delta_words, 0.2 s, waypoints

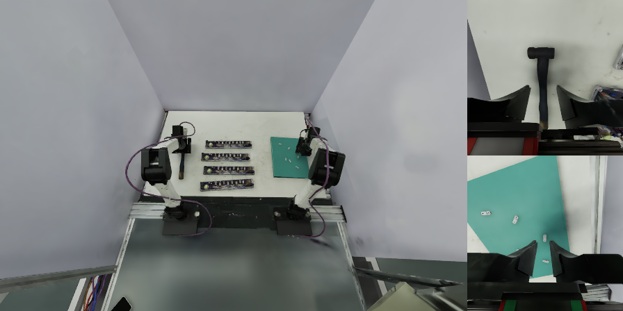R 422 910 548, 10 89 44, 95 4 -31, 26. L -349 920 570, -18 87 45, 98 17 8, 60. Camera 967, -1 86 50, 100 1 0

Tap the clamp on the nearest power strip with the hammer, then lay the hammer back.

R down 1 near 2 tipaway 0 open 1 L left 4 down 26 near 3 tipnear 4 cw 1 close 1
